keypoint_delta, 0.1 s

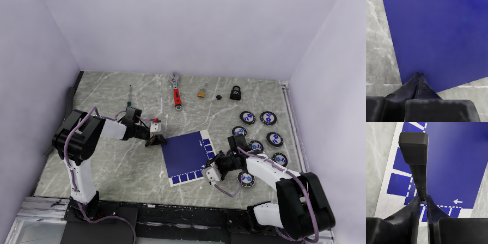R 114 878 341, -72 69 7, -46 -55 70, 9. L -75 900 458, 92 40 -3, -4 1 -100, 0. Camera 920, 1 85 53, 100 -1 0

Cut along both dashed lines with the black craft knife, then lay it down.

R507507477499498497507510486 L492513494493515501491518501
